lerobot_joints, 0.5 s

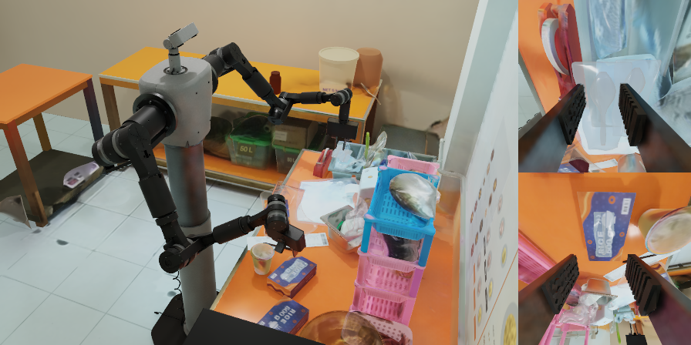R joints -59 72 83 -95 40 113 127, 551 -293 193, 9 29 -95, -95 32 0, 47. L joints -121 -67 113 -89 -32 109 -111, 569 526 155, -1 1 -100, 100 -2 -1, 33. Camera 861 -1478 1359, -28 78 -56, 94 34 0
{"right_j1.pos": -58.8, "right_j2.pos": 72.1, "right_j3.pos": 82.5, "right_j4.pos": -94.7, "right_j5.pos": 40.1, "right_j6.pos": 113.4, "right_j7.pos": 126.7, "right_grip.pos": 59, "left_j1.pos": -120.6, "left_j2.pos": -67.2, "left_j3.pos": 113.1, "left_j4.pos": -88.7, "left_j5.pos": -32.2, "left_j6.pos": 109.4, "left_j7.pos": -111.2, "left_grip.pos": 41}

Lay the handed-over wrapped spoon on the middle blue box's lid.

{"right_j1.pos": -59.0, "right_j2.pos": 72.2, "right_j3.pos": 82.4, "right_j4.pos": -94.7, "right_j5.pos": 39.9, "right_j6.pos": 113.2, "right_j7.pos": 126.9, "right_grip.pos": 60, "left_j1.pos": -122.8, "left_j2.pos": -68.2, "left_j3.pos": 113.6, "left_j4.pos": -90.0, "left_j5.pos": -33.0, "left_j6.pos": 111.8, "left_j7.pos": -112.6, "left_grip.pos": 35}
